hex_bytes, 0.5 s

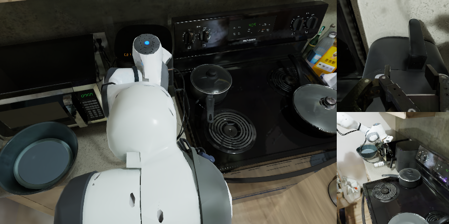R -69 671 601, -3 92 38, -99 3 -15, 58. Camera 887, 0 82 58, 100 0 0

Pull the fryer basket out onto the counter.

80080180180B805815558
